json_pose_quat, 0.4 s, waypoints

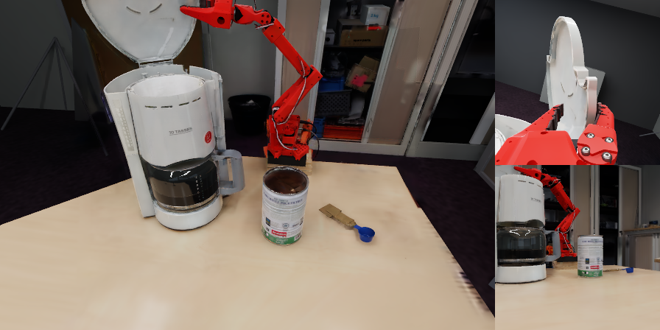R 27 -220 402, 19 -97 13, -95 -15 27, 37. Camera 631 7 453, -81 -15 -57, -17 99 -2
{"arm": {"position": [0.027, -0.220, 0.402], "rotation": [0.554, 0.562, -0.346, 0.508], "gripper": 0.037}}

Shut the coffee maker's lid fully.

{"arm": {"position": [0.059, -0.199, 0.385], "rotation": [0.559, 0.640, -0.243, 0.468], "gripper": 0.031}}
